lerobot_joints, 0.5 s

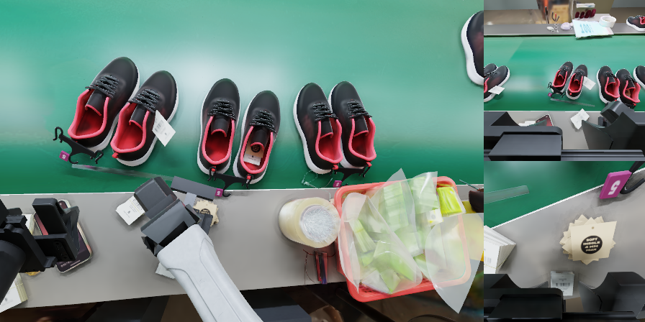R joints 37 122 89 -62 -6 55, 247 47 24, -13 3 -99, -29 -96 1, 62. L joints 0 72 73 -42 -1 1, 338 214 240, 76 2 -65, 1 -100 -2, 74. Camera 339 -8 661, 18 -16 -97, -3 -99 16
{"right_j1.pos": 37.4, "right_j2.pos": 121.8, "right_j3.pos": 89.2, "right_j4.pos": -62.1, "right_j5.pos": -5.8, "right_j6.pos": 54.5, "right_grip.pos": 84, "left_j1.pos": 0.0, "left_j2.pos": 71.9, "left_j3.pos": 72.5, "left_j4.pos": -41.5, "left_j5.pos": -1.0, "left_j6.pos": 0.8, "left_grip.pos": 99}

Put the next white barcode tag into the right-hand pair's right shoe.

{"right_j1.pos": 37.4, "right_j2.pos": 122.9, "right_j3.pos": 90.1, "right_j4.pos": -62.6, "right_j5.pos": -5.9, "right_j6.pos": 53.7, "right_grip.pos": 84, "left_j1.pos": 0.0, "left_j2.pos": 71.9, "left_j3.pos": 72.5, "left_j4.pos": -41.5, "left_j5.pos": -1.0, "left_j6.pos": 0.8, "left_grip.pos": 100}
